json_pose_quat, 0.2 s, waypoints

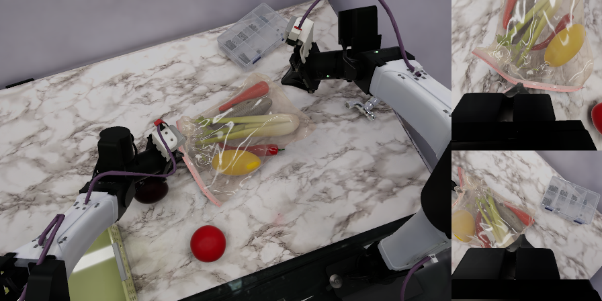R 466 -271 138, 56 60 -57, 73 -68 0, 0. L 401 31 38, 28 -82 -50, -94 -34 3, 0. Camera 143 -10 743, 31 -10 -95, -33 -94 -1
{"right": {"position": [0.466, -0.271, 0.138], "rotation": [0.186, -0.812, -0.353, -0.427], "gripper": 0.000}, "left": {"position": [0.401, 0.031, 0.038], "rotation": [0.299, 0.712, -0.493, 0.402], "gripper": 0.000}}

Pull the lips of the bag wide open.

{"right": {"position": [0.463, -0.275, 0.129], "rotation": [0.182, -0.824, -0.346, -0.411]}, "left": {"position": [0.416, 0.007, 0.058], "rotation": [0.335, 0.671, -0.471, 0.464]}}
